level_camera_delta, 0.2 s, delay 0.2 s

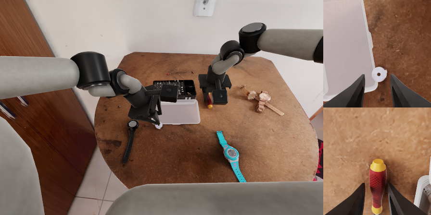R 176 426 436, 1 100 0, -100 1 5, 30. L -19 389 318, 46 89 3, -16 11 -98, 33. Base. Camera 443, -1 73 68, 100 2 0

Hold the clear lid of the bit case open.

R492487500499502503499 L500500500500500500501 B500500500
